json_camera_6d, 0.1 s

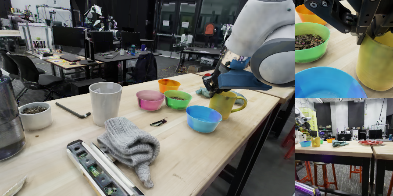R 253 -14 608, -4 60 80, 100 4 1, 10. Camera 295, 8 -92 -39
{"arm": {"position": [0.253, -0.014, 0.608], "rotation": [0.025, -0.799, 0.601, 0.999, 0.041, 0.013], "gripper": 0.010}}

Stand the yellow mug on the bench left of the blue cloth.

{"arm": {"position": [0.253, -0.013, 0.609], "rotation": [0.021, -0.799, 0.600, 0.999, 0.034, 0.011], "gripper": 0.003}}
